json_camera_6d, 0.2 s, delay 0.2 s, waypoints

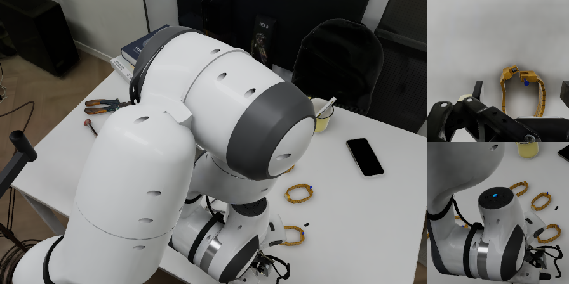R 77 316 944, 3 61 80, -83 -43 36, 89. Camera 962, 0 -62 -79
{"arm": {"position": [0.077, 0.316, 0.944], "rotation": [-0.558, 0.670, -0.489, -0.829, -0.429, 0.359], "gripper": 0.089}}

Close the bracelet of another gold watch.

{"arm": {"position": [0.067, 0.304, 0.926], "rotation": [-0.554, 0.659, -0.509, -0.832, -0.440, 0.337], "gripper": 0.089}}
